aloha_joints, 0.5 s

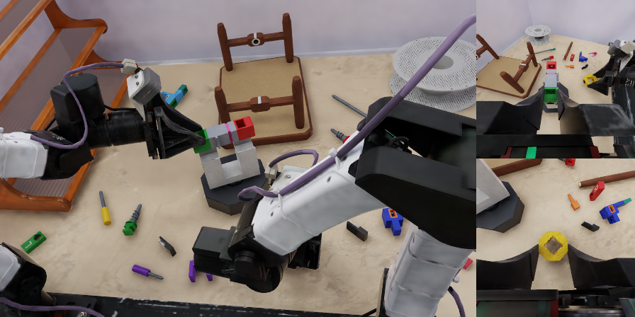R joints 80 85 36 -41 59 91, 160 -132 50, 84 -17 -52, -19 -98 1, 60. L joints -28 75 33 30 39 9, 284 39 179, 38 -91 -18, -92 -38 -2, 28. Camera -250 -196 701, 65 21 -73, 14 -98 -16
[-0.486, 1.318, 0.579, 0.528, 0.673, 0.164, 0.32, 1.395, 1.479, 0.620, -0.722, 1.035, 1.584, 0.68]

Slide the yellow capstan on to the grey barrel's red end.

[-0.491, 1.319, 0.579, 0.527, 0.673, 0.164, 0.15, 1.397, 1.478, 0.617, -0.718, 1.050, 1.589, 0.52]
